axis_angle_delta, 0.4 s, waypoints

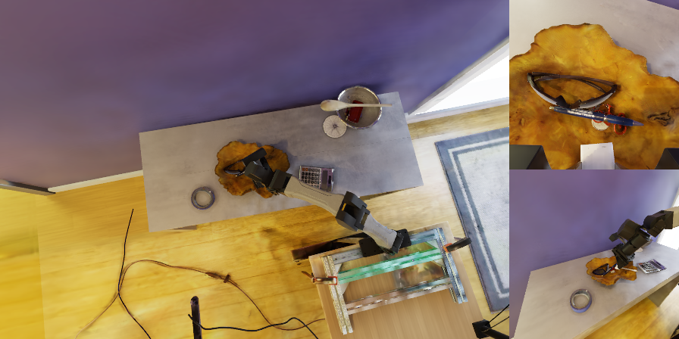R 419 -371 83, 20 -48 -86, -95 -32 -4, 33. Camera 491 -169 1360, -4 -18 -98, -97 24 0

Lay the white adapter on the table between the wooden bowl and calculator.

position: 0.2 0.8 0.5; rotation: 0.54 -0.34 0.77 0.8; gripper: 2.3
